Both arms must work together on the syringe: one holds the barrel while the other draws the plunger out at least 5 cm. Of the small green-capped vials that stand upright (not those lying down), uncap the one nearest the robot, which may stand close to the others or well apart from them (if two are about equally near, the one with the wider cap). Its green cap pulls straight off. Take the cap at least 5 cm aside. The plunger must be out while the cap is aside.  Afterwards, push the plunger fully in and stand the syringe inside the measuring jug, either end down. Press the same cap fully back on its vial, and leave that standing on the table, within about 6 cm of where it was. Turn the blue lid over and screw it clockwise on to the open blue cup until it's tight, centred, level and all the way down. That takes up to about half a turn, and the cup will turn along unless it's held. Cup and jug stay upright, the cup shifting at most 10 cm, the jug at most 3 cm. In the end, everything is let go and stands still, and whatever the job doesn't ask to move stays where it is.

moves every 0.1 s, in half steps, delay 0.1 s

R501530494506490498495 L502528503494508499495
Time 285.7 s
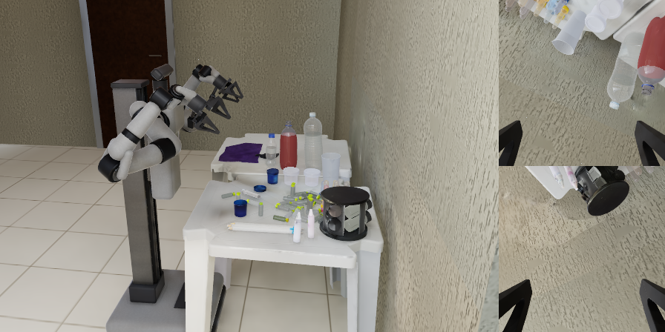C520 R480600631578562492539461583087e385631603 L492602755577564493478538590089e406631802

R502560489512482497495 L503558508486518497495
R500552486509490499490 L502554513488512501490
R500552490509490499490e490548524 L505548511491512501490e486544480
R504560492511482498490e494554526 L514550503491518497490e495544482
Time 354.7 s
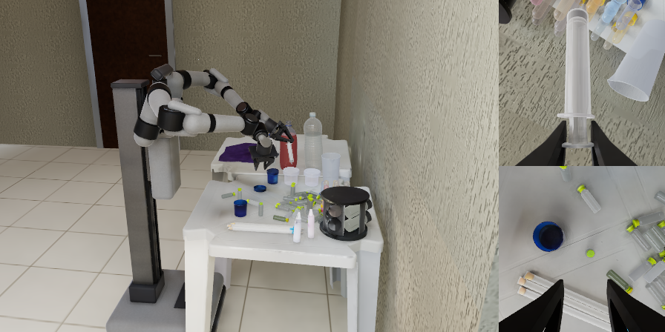C520 R512654663489591540596499527034e437587604 L552641717581556480493542590019e455584789

L555476528521494510500e523502487
L554476526521494510500
L552488527523496513500
L553478524521496510500
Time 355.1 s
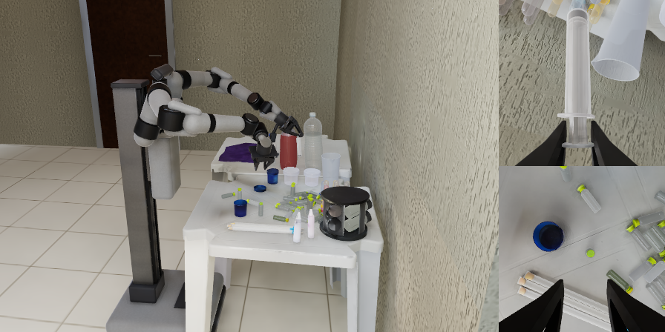C520 R512654663489591540596499527034e437587604 L563638725576564494486525596019e460583785

L554468519519496506500
L546476514517496508500
L541482513514496507500
L531484510513498505500
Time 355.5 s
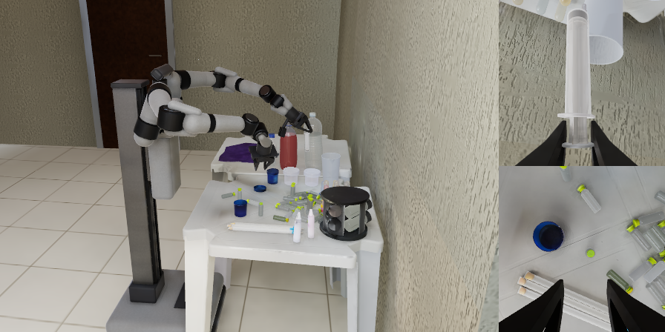C520 R512654663489591540596499527034e437587604 L573633730573568505482512598019e465582779

L519488504508500504500e517508486
L518488502507500503500e514510488
L519490506506498501500
L516500509507498503500
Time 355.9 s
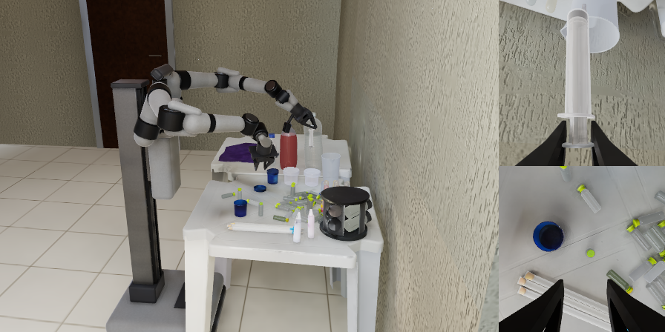C520 R512654663489591540596499527034e437587604 L577630731571569509481507598019e468583776

L513498505507500503500
L515492504506500501500
L514492503506498501500
L512492504506498501500
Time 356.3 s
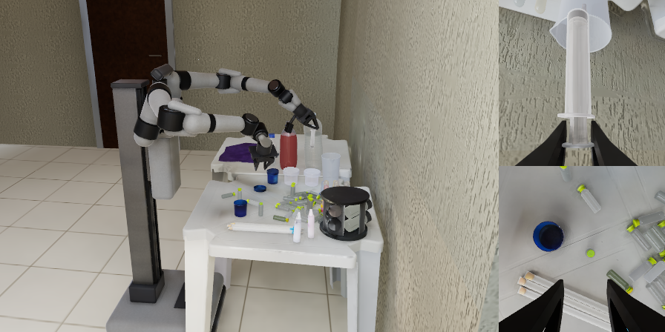C520 R512654663489591540596499527034e437587604 L579631733570571512480503598019e470583773

L510490500
L506492498
L504494499
L502496499
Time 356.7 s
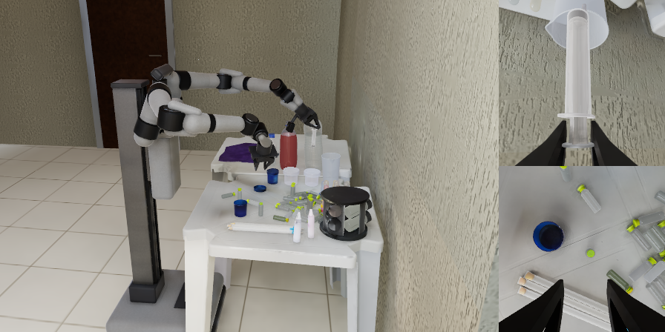C520 R512654663489591540596499527034e437587604 L580630733569571513480501598019e471583772

L502496499
L502496499
L502496499
L502496499
L502496499
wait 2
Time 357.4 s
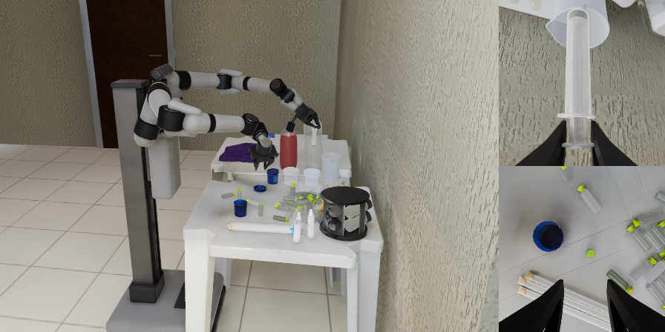C520 R512654663489591540596499527034e437587604 L581630733570571513480501598019e472584771

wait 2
L529504507501502497500
L558508511501504494500
L547510504
L539532497500504500500
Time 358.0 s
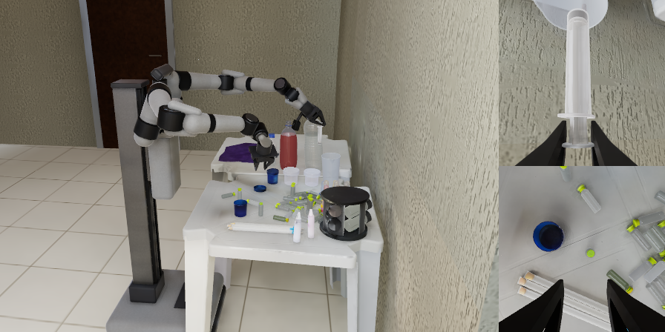C520 R512654663489591540596499527034e437587604 L589629737572568515480500598019e475585766

L553534496499508496500
L559534501499506496500
L532560497
L513576484498506504500e516546482
